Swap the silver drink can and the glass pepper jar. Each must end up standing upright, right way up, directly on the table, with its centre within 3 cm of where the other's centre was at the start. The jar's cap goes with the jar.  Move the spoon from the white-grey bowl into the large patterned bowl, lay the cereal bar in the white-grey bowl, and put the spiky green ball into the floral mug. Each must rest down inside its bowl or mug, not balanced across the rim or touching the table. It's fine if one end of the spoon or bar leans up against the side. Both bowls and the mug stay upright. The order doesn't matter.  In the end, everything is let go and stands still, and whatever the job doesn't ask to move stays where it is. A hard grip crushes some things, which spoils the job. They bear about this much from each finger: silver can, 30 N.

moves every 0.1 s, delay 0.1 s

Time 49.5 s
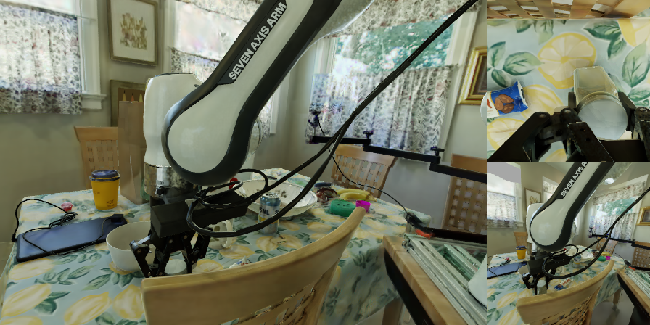C512 R473581353502600501420502440044e560439335

R494499500499502502490
R494499501499502502490
R495499501
R495499501
R495499501
R495499500
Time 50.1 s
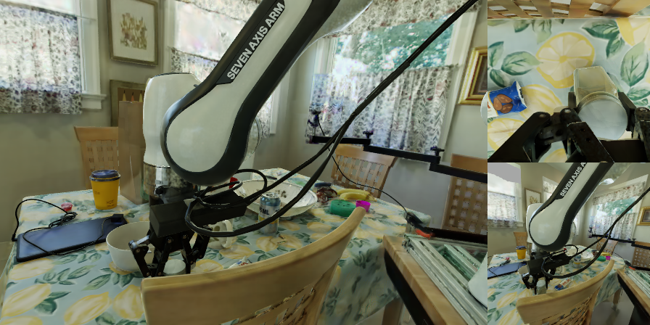C512 R472581353501600501419502441044e559439335

R496499500
R497499500
hold
hold
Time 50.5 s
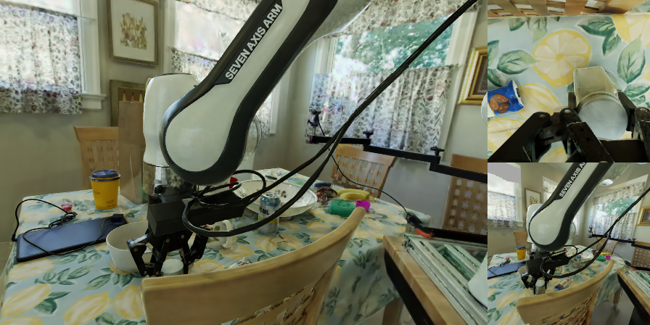C512 R471581353500600500419500442044e559439336

hold
hold
R501499500500500500528
R501499500500500500528
R501499500500500500528
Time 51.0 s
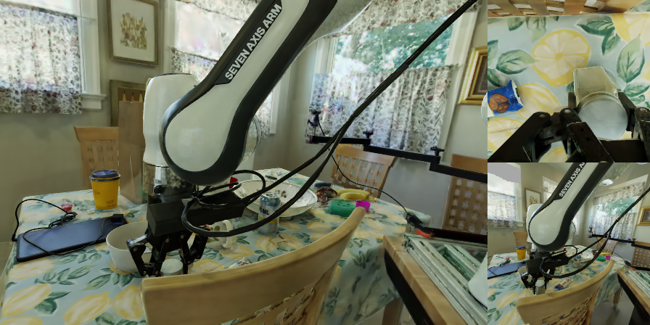C512 R471581353500600500419500442051e559439336

R501499500500500500521
R501499500500500500512
hold
hold
